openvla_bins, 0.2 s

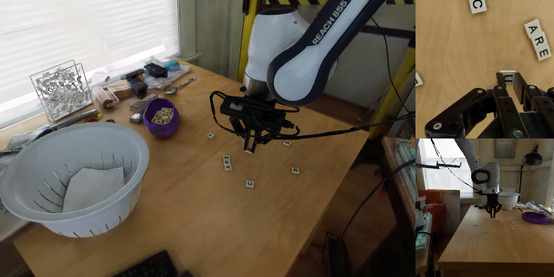R 116 22 717, -4 77 64, -90 -31 31, 17. Camera 521, 1 -77 -64

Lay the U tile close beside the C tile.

123 148 116 128 116 118 18
